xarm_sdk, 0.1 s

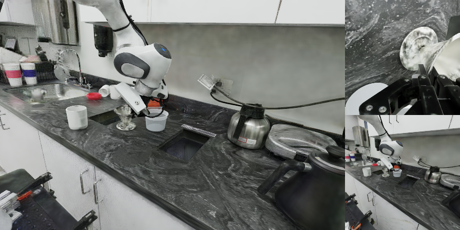R 539 49 73, 14 53 -84, -1 85 53, 8. Camera 11 -469 369, 80 47 -36, 54 -84 8
arm.set_servo_cartesian([538.5, 49.2, 73.2, 147.5, 6.8, 176.2])
arm.set_gripper_position(82)

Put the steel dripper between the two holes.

arm.set_servo_cartesian([538.5, 49.2, 73.2, 147.5, 6.7, 176.2])
arm.set_gripper_position(401)
